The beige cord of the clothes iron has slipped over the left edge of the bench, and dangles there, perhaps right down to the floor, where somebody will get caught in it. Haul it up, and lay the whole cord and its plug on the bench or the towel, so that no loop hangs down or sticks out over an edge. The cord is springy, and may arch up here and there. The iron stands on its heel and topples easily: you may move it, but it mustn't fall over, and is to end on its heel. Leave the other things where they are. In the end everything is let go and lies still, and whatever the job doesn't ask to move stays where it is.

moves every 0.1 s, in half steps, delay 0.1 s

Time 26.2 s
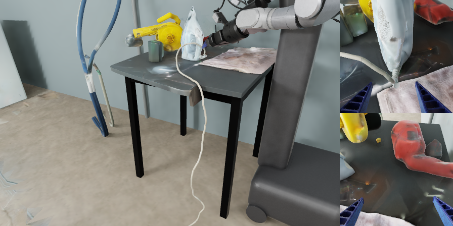C529 R576564598427560532542503591104e684518543 L544572538454544577586500551066e605519428

L507490474
L507488474500502500500
L506488472e494480470
L504488473
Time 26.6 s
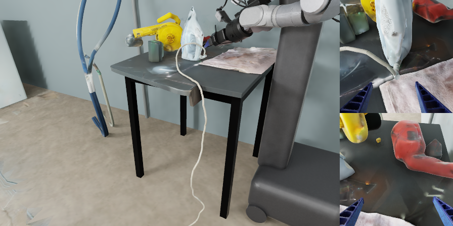C529 R576564598427560532542503591104e684518543 L546570533455544578586500550066e606515423

L507488474
L505490474500502500500
L500492474
L497492471498504501500
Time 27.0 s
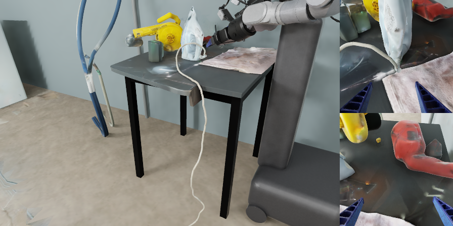C529 R576564598427560532542503591104e684518543 L548568527456544578587500549066e606511417

L497492471
L497492471498504501500
L499494470
L497492471497504499500
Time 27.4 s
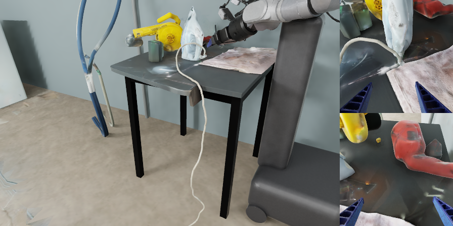C529 R576564598427560532542503591104e684518543 L548567521458545579588500547066e603507412

L497494471
L496492474498504501500
L498494473
L496494474498504501500
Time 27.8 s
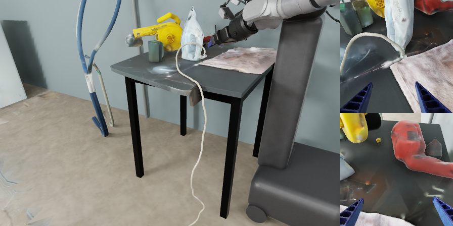C529 R576564598427560532542503591104e684518543 L548566516461547579590500544066e600501407

L497496471
L497494471500504500500
L496494469499504498500
L494496470
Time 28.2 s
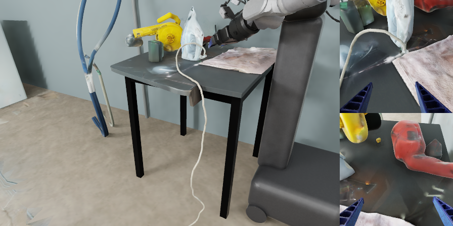C529 R576564598427560532542503591104e684518543 L548565510463548580591500542066e597496402

L495494472498502501500
L498496473497504499500
L495496472
L495496472498504501500
